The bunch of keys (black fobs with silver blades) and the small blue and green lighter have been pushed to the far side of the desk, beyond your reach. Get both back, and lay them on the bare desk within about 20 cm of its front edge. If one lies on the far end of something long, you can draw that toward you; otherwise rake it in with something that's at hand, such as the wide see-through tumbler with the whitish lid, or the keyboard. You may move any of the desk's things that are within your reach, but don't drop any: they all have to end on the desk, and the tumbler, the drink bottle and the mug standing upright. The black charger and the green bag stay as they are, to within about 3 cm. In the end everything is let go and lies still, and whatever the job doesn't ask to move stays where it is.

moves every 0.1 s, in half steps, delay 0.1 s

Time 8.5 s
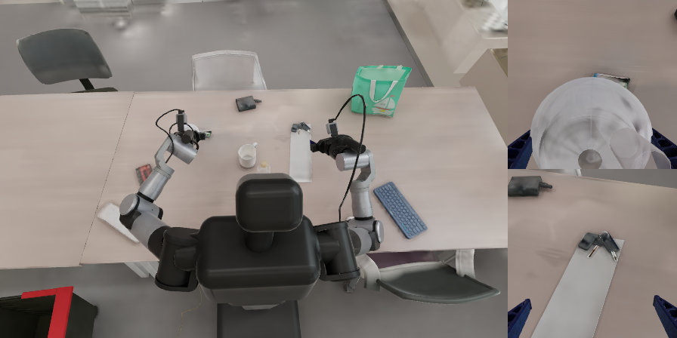C562 R577772436474557578595500531104e602752323 L427778443491566575599500512094e408737332

L517502561512500501490
L523504569514502501490
L514506546508502502490
L512514546508502502490
L514516555510502502490
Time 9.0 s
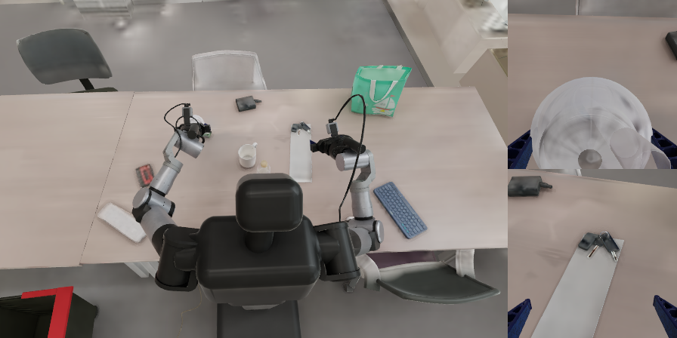C562 R577772436474557578595500531104e602752323 L431778458492557582599499511094e417738339

L516522547508502502490
L509524533
L505532522502500500490
L505530515
L504524511502500502490
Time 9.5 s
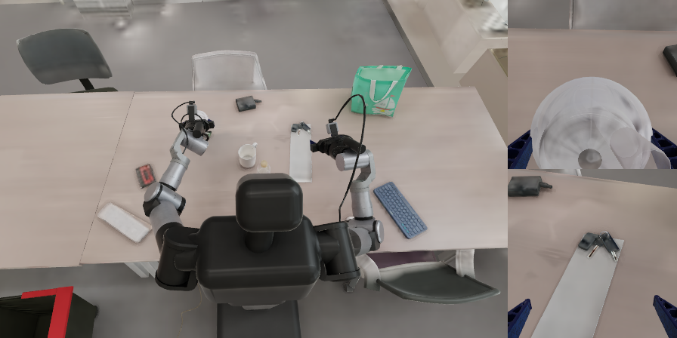C562 R577772436474557578595500531104e602752323 L433784466492553584599500510094e425738343

L503518507
L502518502
L502518500
L504518501
L504518501
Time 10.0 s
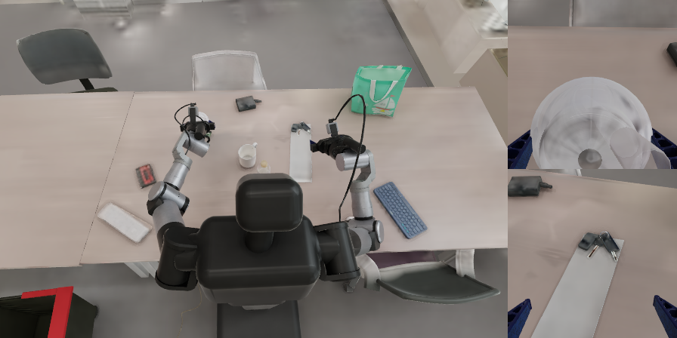C562 R577772436474557578595500531104e602752323 L433788467491553584599500510094e428739344

L502514500
L502508500
L502504500
hold
L504502501
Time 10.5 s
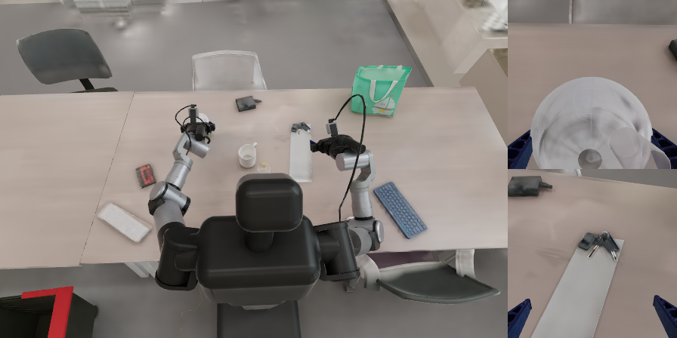C562 R577772436474557578595500531104e602752323 L433789467491553584599500510094e428740344

L504502501
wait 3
L502500482
L504500464
L502502445
L504500435
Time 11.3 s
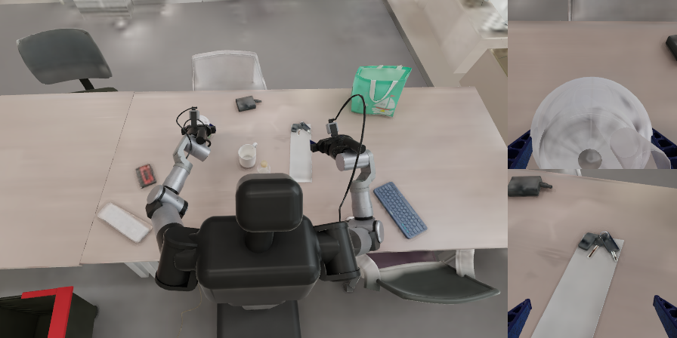C562 R577772436474557578595500531104e602752323 L434789461491553584599501510094e424743339

L506500430
L507500426
L504500454
L504500454
L504498437
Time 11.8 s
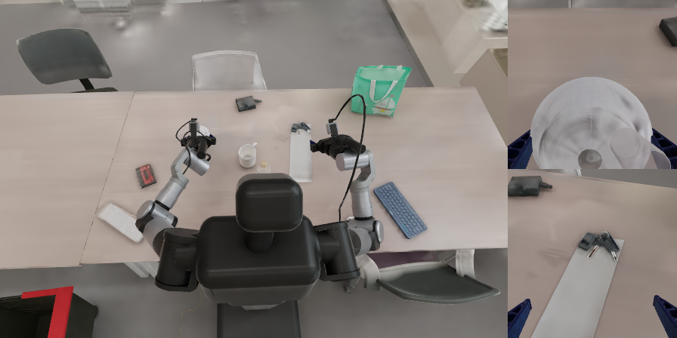C562 R577772436474557578595500531104e602752323 L436789446492553585600500510094e416749327

L503504451
L502502453
L502498439
L501504451e493518459
L505500452e495518458
